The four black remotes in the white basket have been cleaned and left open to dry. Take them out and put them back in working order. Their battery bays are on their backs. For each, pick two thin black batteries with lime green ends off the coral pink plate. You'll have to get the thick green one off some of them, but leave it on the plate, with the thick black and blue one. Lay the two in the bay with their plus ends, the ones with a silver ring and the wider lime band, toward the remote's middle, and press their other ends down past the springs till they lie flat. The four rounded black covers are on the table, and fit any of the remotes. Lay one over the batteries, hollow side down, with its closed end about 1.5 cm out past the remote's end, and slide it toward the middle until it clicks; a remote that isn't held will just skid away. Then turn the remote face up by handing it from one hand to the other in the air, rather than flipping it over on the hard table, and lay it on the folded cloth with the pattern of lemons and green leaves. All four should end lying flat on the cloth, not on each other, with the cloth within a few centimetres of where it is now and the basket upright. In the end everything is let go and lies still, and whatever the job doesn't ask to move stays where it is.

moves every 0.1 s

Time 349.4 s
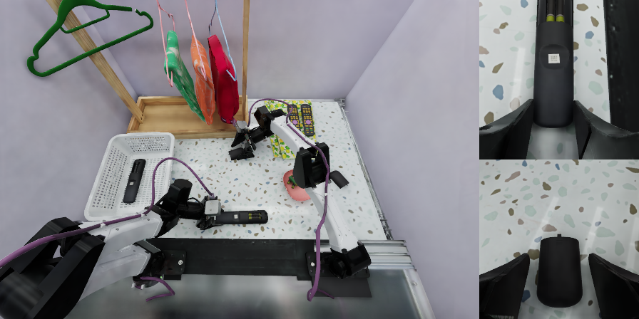C562 R489671351411532466465501594067 L482673282589546499504490401046

R503512500
R502511500
R502510500
R502509500
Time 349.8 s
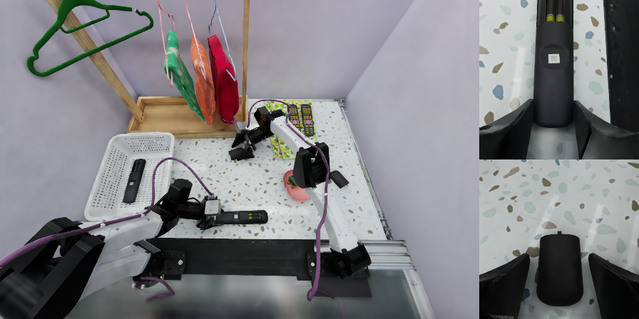C562 R489672352412534467465501594067 L482673282589546499504490401046

R501507500
R501506500
R501506500
R501505499
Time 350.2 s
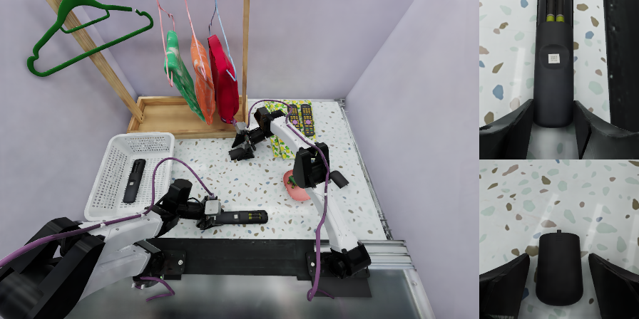C562 R489673352412534467465501594067 L482673282589546499504490401046

R501504499
R501502500
R501502500
R501502500
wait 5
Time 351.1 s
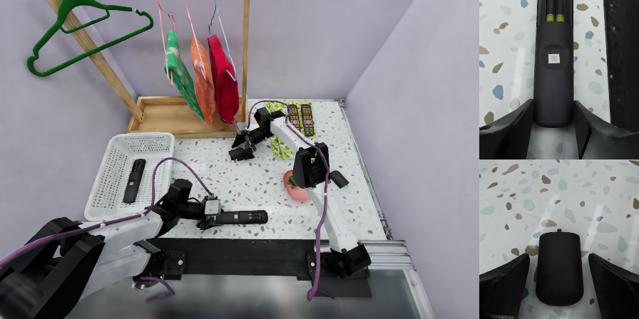C562 R489674352412533467465501594067 L482673282589546499504490401046

hold
hold
hold
R500502500500500499460
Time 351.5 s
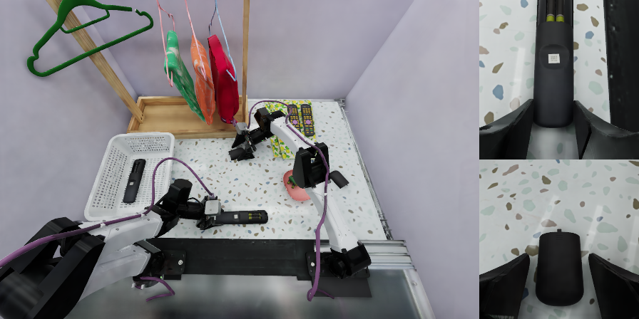C562 R489674352412533467465501594061 L482673282589546499504490401046

R500502500500500499460
R500501499500500499460
R500501498500500499460
R500501498500500499460
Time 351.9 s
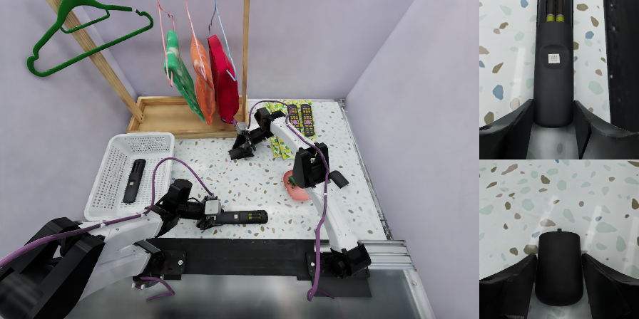C562 R489674352412533467465500594050 L482673282589546499504490401046

R500501498500500499460
R505490494
R509478489500501498490
R513473479500503499490
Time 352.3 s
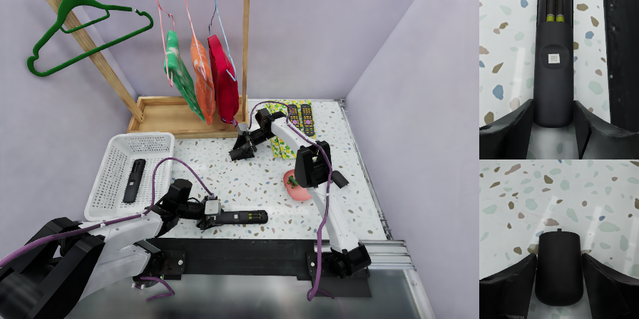C562 R491674350412533467465501594050 L482673282589546499504490401046

R515469474501504499490
R514465475504505501490
R509461482507505504490
R506458485510506507490
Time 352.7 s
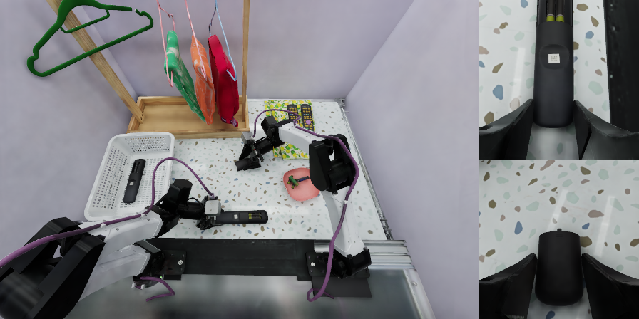C562 R498673337413537468469510595050 L482673282589546499504490401046

R504456485511506509490
R503455485512506510490
R502455486513505510490
R501458485512505510490
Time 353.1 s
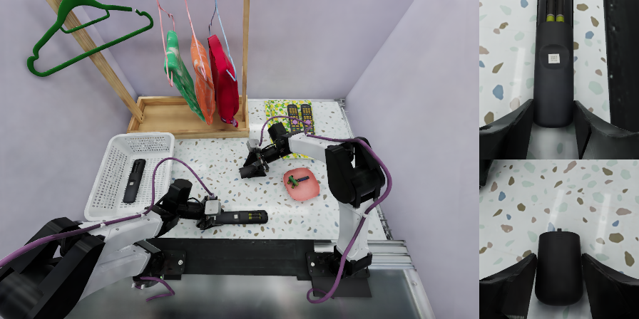C562 R502669326411537474475509596050 L482673282589546499504490401046

R501460482511504510490
R501462479511504510490
R501463479511504510490
R502464475511505509490
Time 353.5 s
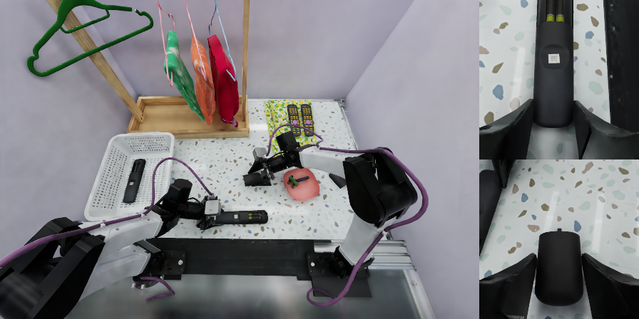C562 R506666317409536480481507598050 L482673282589546499504490401046

R502464472511505509490
R502466468511504509490
R496467479511502509490
R496471478511502509490
